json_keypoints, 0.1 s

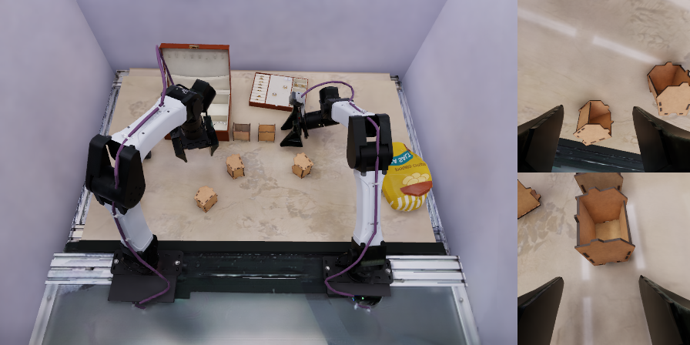R 451 -90 30, -3 94 -34, 97 -6 -25, 79. L 310 180 115, 16 10 -98, 35 -94 -4, 73. Camera -193 -7 960, 47 0 -88, 3 -100 2
{"right": {"points": [454.6, -203.0, 70.9, 402.9, -87.3, 42.3, 499.1, -93.1, 18.0]}, "left": {"points": [290.0, 167.6, 232.9, 325.9, 136.2, 113.4, 293.7, 223.4, 117.1]}}

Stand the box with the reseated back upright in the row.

{"right": {"points": [462.0, -218.0, 103.2, 409.7, -101.6, 78.4, 507.2, -104.8, 58.1]}, "left": {"points": [290.4, 96.9, 249.2, 329.8, 68.3, 129.9, 293.0, 154.1, 133.8]}}
